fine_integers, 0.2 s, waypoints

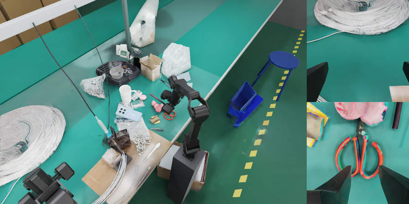R 249 -459 73, 19 0 -98, 3 -100 0, 31. L 355 289 274, 77 -1 -64, -2 -100 0, 86. Camera -142 250 1052, 39 -53 -75, -80 -60 0
24855,-45944,7277,-31262,-503,-2937,3070,35498,28936,27394,28353,-262,13359,8588

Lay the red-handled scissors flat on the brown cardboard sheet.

24800,-45793,4069,-31265,-517,-2899,3100,35494,28938,27415,28359,-260,13352,8590
